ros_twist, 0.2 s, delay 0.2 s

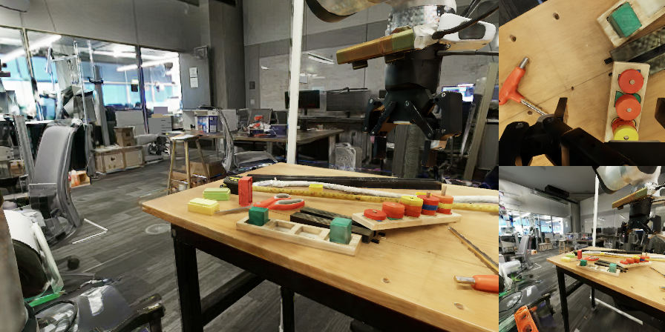R 533 -108 134, -12 -1 -99, 29 96 -5, 79. Camera 61 -302 233, 63 75 -21, 76 -65 -3

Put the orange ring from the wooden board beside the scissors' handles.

twist: {linear: {x: 0.035, y: 0.014, z: -0.020}, angular: {x: 0.01, y: 0.00, z: 0.00}}
gripper: {position: 0.079}
